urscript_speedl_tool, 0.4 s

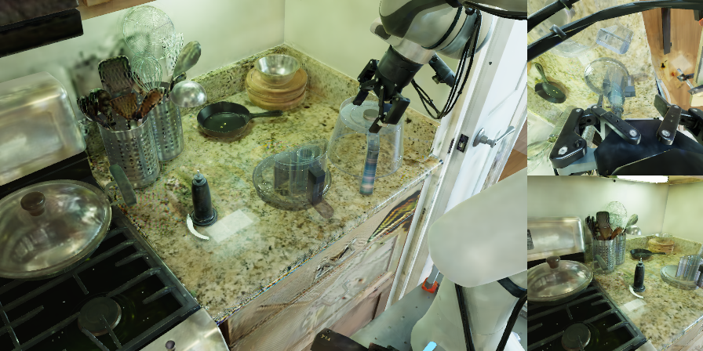R 214 560 820, -37 93 2, 25 12 -96, 88. Camera 797, 0 66 75, 100 0 0

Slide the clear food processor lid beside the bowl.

speedl(in_tool([-0.074, -0.032, 0.072, -0.15, 0.32, -0.27]), a=5)
rq_move(0)
